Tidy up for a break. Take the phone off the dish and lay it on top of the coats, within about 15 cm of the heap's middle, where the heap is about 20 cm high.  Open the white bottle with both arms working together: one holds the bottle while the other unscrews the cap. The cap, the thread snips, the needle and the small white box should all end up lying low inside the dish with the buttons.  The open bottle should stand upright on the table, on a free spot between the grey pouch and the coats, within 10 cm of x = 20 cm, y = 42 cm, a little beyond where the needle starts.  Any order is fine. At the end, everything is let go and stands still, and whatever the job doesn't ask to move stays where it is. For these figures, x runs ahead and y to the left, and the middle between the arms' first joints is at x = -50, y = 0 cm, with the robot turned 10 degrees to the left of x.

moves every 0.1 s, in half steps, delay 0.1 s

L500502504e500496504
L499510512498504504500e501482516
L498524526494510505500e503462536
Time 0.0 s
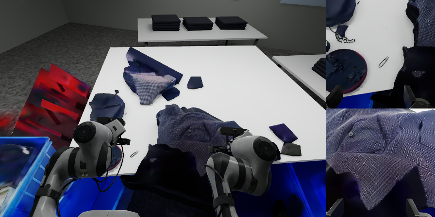C546 R569678345501589546600503492089e540632198 L438679356503589545600501491089e441632208

L498540544489516511500e507436563
L497560562485522515500e508412595
L497578578479526516500e511396627
L496594588474530518500e512386658
L496610596472534520500e514386684
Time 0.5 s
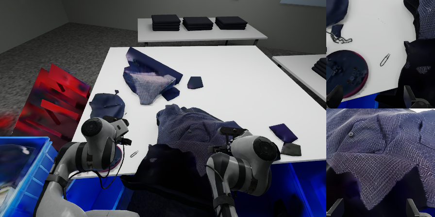C546 R569678345501589546600503492089e540632198 L438690363502593538597507478089e441622220

L497626600470538517500e514394706
L498644596468542517500e515410722
L498660590469542513500e512432732
L503670581469542511500e510454734
L506674569469542507500e508478730
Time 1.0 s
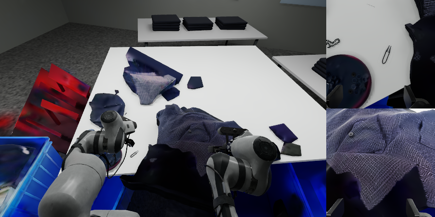C546 R569678345501589546600503492089e540632198 L437717377499598520588511453089e442608253

L509674555472540504500e505498715
L510664543474538502500e503514697
L511650531478534498500e501526673
L512628523482528496500e500532643
L513600517488522497500e498530610
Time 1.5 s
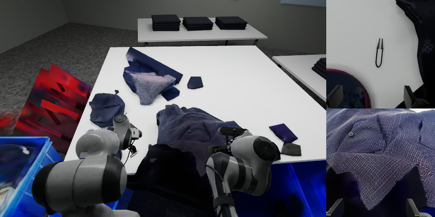C546 R569678345501589546600503492089e540632198 L438749381498600503574503432089e443607286

L511566515492516495500e500524574
L509532515496510496500e499514540
L507508515500504496500
L507496515
L505494512
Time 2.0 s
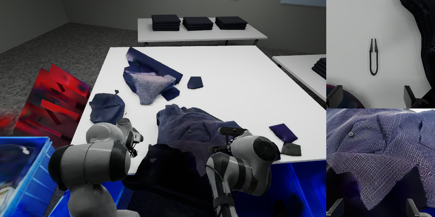C546 R569678345501589546600503492089e540632198 L439758382498600499569500428089e443611297

L505494510
L505496508
L505496506
L504498504
hold
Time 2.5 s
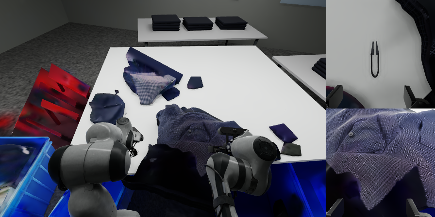C546 R569678345501589546600503492089e540632198 L440757383500600500569500428089e443611297

hold
hold
hold
L507516509500500500460
L517534518500500500460
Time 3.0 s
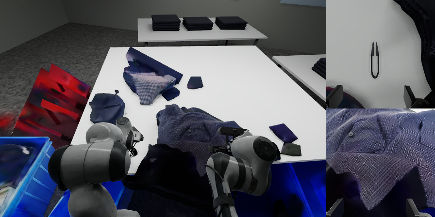C546 R569678345501589546600503492089e540632198 L440757383500600500569500428088e443611298

L522550526498500500460
L525564532498500500471
L520554528498498500488
L516550521498498502494
L515544517
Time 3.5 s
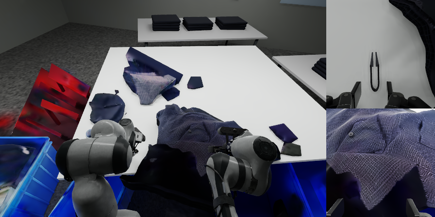C546 R569678345501589546600503492089e540632198 L443765387501600500568500426042e443614305

L511540511
L509538509
L508528505
L506518505
L506510503
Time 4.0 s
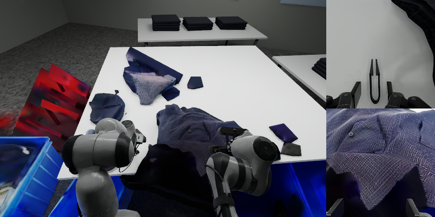C546 R569678345501589546600503492089e540632198 L444770388501600500568499426042e443617310

L506508503
L506510503
L506514503
L506516503
L506518501
L506518503
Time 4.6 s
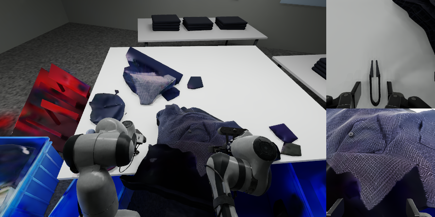C546 R569678345501589546600503492089e540632198 L444771388501600500568499426042e443618311

L506516503
L506516503
L506516503
L506516503
L506516503
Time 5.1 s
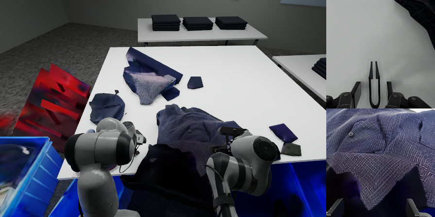C546 R569678345501589546600503492089e540632198 L444773388501600500568499426042e443619313

L506516503
L506514503
L504512500
L504510500500496502460
L504508500500496502460
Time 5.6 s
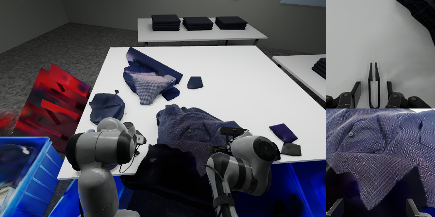C546 R569678345501589546600503492089e540632198 L444774388501600500568499427040e443619314

L504508500500496502460
L505510494498496502477
L505510494498496502482
L505510494498498502483
L505510494498498502483
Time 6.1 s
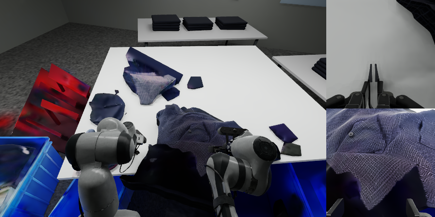C546 R569678345501589546600503492089e540632198 L444774389501600501569500428017e443619314

L503510494
L503510494
L503510494
L501510494
L501510494
L501510494
L501510494
L501510494
L501510494
L501510494
L501510494
L501510494
L491468491
L479424488
L454414480498498502490
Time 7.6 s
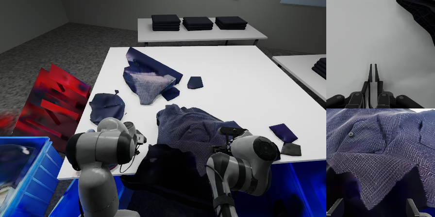C546 R569678345501589546600503492089e540632198 L444773389501600500570499428017e443618312

L426410473500494502490
L409418466500490502490
L398440453500490502490
L398458447498490500490
L400468445498490500490
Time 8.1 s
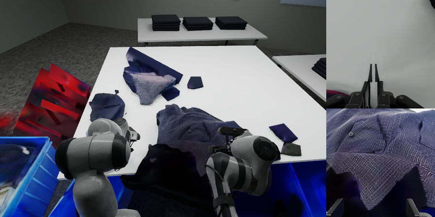C546 R569678345501589546600503492089e540632198 L429764387499600501575501434017e440615306

L432472454
L433472458498494498490
L431472458500494498490
L418472455500492498490
L435470460
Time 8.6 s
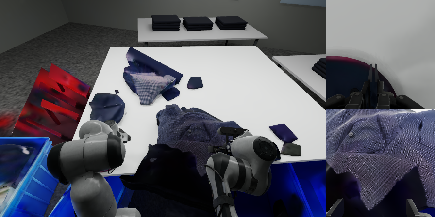C546 R569678345501589546600503492089e540632198 L415765382499600499579501439017e436614305

L433470460500494498490
L431470460502492498490
L421472457502490496490
L439472463502494496490
L447488467502492498490
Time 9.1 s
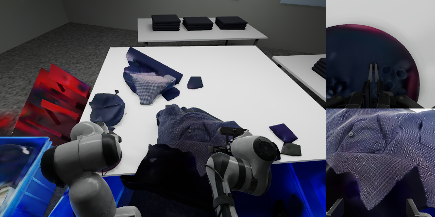C546 R569678345501589546600503492089e540632198 L400765378499600499584500445017e433614304

L458502472500488498490
L464512475502488498490
L466520479502488498490
L467522483502490500490
L473518486502492500490
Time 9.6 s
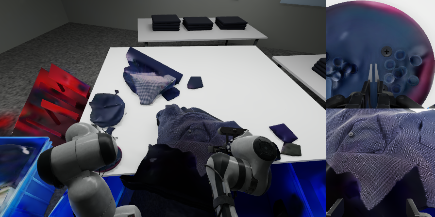C546 R569678345501589546600503492089e540632198 L394767374500600499588500452017e431615304

L481514490
L486512495
L488512497502496500490
L488512499
L488514499
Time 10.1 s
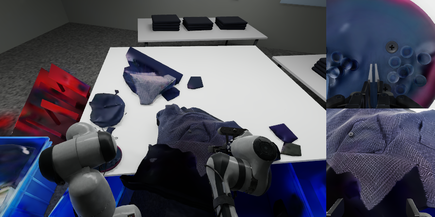C546 R569678345501589546600503492089e540632198 L393771373500600499589500455017e429617307

L488512501502496500490
L488506501
L490500503
L490500503
L490500501
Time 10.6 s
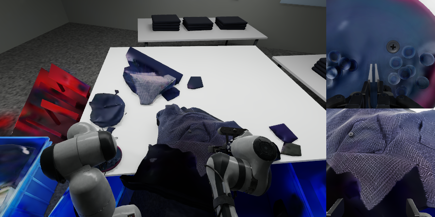C546 R569678345501589546600503492089e540632198 L392773373500600499590500456017e429618308

L490500501
L490500501
L492500501
L496500502
hold
hold
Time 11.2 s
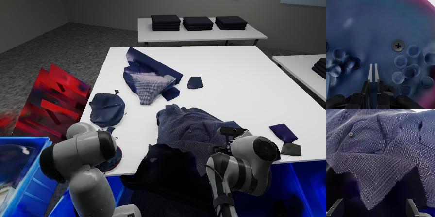C546 R569678345501589546600503492089e540632198 L391773373500600500590500457017e428618309

hold
L502496502
L502496502
L502496500
hold
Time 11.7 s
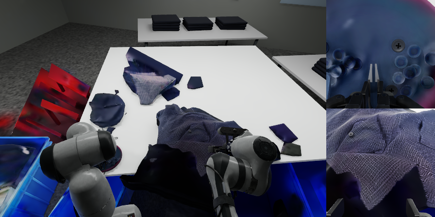C546 R569678345501589546600503492089e540632198 L391773373500600500590500456017e428618309

hold
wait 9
L502498498500500500514
L502498498500500500510
L502498498500500500510
hold
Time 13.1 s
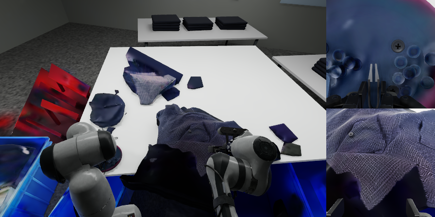C546 R569678345501589546600503492089e540632198 L391773373500600500590500456028e428618309

hold
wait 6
L502470498
L502444498
L492422501498492498540
L482412504498486500540
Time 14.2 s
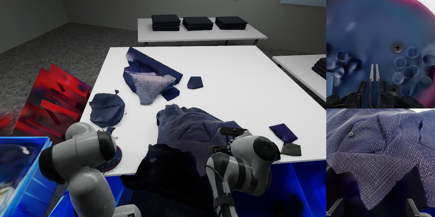C546 R569678345501589546600503492089e540632198 L391768374501600501590500457029e429616306

L471430506498470502540
L467454509498460502540
L463478513496454504534
L460492517494450503521
L456496522494448503508
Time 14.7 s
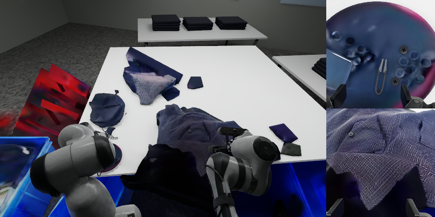C546 R569678345501589546600503492089e540632198 L388757375501600502598499479089e431612299

L452498526494448501500
L447502530494448501500
L447506532494448501500
L447510534494446501500
L447514536494446501500
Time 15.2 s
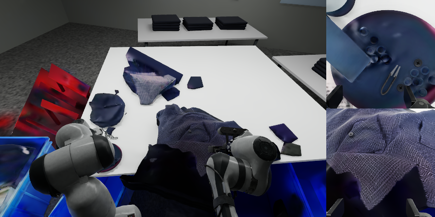C546 R569678345501589546600503492089e540632198 L382753378501600503599499511089e430613299

L447516536494446501500
L447516536494446501500
L445516535494446501500
L445514535494446501500
L447514534494450501500
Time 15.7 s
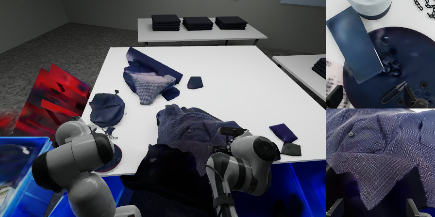C546 R569678345501589546600503492089e540632198 L375752382501600503590498543089e429614303

L451516532492454501500
L455516528492462503500
L464518523494472503500
L466520521494476503500
L466520519494476501500
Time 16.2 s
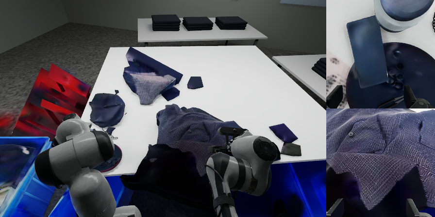C546 R569678345501589546600503492089e540632198 L371751385501600503579498561089e428616305

L464518521494474501500
L460516521494474503500
L464518519494478503500
L471520515494484503500
L475522514494490503500
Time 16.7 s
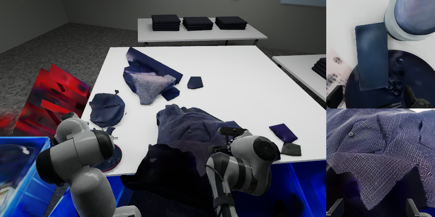C546 R569678345501589546600503492089e540632198 L368750387501600503571497571089e427617307

L479522512492492503500
L479522512494494503500
L479520510494494503500
L479520510494496503500
L485518507
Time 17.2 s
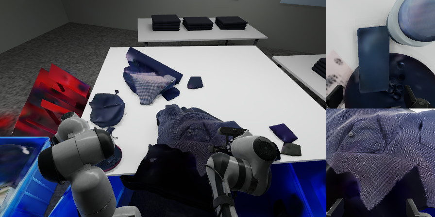C546 R569678345501589546600503492089e540632198 L367751388500600501569499573089e427618309

L492512503
L496506500
hold
L503494494
L503492494
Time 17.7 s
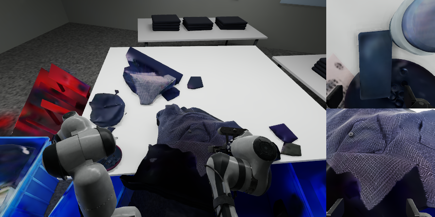C546 R569678345501589546600503492089e540632198 L365754389499600499568501573089e427620312

L504494496
L504494496
L504494496
L504494496
L504494496
L504494496
L504494496
L504496496
L504498496
L505500494
L503502494
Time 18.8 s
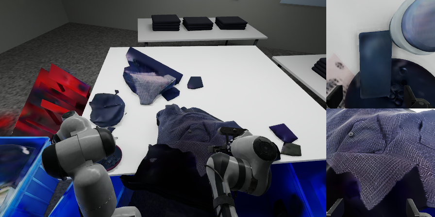C546 R569678345501589546600503492089e540632198 L365753389500600500568500573089e427620312

L502502496
hold
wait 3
L498530502
L498552500
L498568502
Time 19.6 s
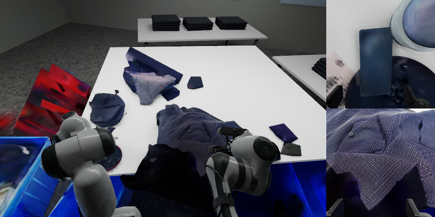C546 R569678345501589546600503492089e540632198 L366754387500600499568500573089e427620312

L494564505
L489564509
L485562513
L485558513
L485554513
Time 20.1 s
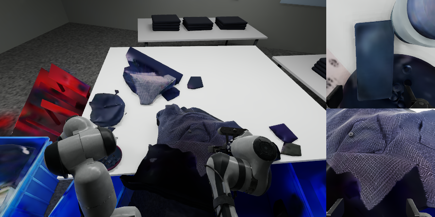C546 R569678345501589546600503492089e540632198 L368762386499600499568502573089e427622314

L485550513
L485546513
L485544515
L485542515
L485542515
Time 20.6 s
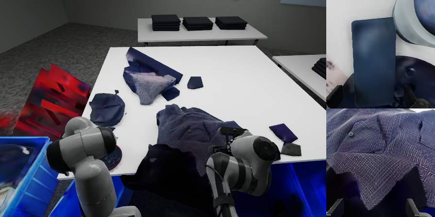C546 R569678345501589546600503492089e540632198 L368766386499600498568502573089e426624317

L485538515
L485532515
L484528517
L484524517
L484524517
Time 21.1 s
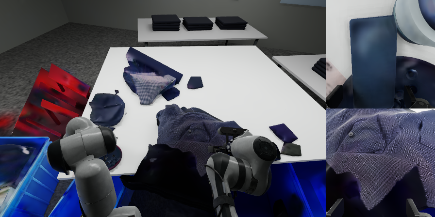C546 R569678345501589546600503492089e540632198 L368768386499600498568502573089e425625318

L482524517
L485522515502500498460
L487518513500500498460
L491510509500500500460
L497502506500500500460
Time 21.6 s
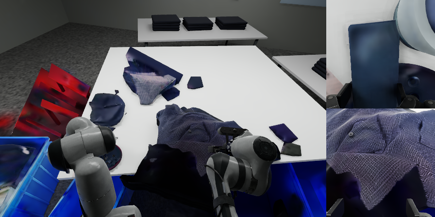C546 R569678345501589546600503492089e540632198 L365771388500600500568500573066e424627320

L502500502500500500460
L504502498500500500460
L504500498500500500460
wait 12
L510456479
L516412459
L521366446
